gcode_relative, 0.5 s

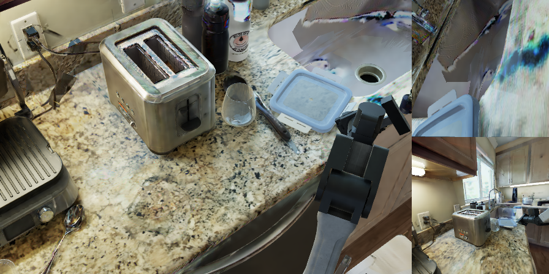R 331 -467 16, 59 -75 -30, -65 -22 -72, 1. Camera -186 355 1025, 51 -38 -77, -60 -80 0

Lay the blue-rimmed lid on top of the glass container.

G91 G1 X-2.4 Y0.6 Z20.2 A1.8 B-7.4 C-7.6 S0.0
